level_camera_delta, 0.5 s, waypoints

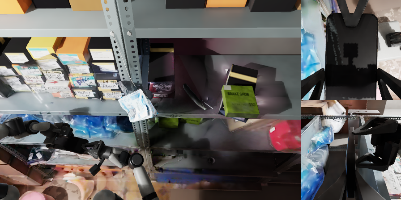R -339 917 391, -97 0 26, 0 -100 0, 10. L -416 902 410, 44 89 -10, -23 1 -97, 72. Base. Camera 816, -3 82 58, 100 4 0

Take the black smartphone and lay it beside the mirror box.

R498502499500500500490 L502499500501501500518 B500500500
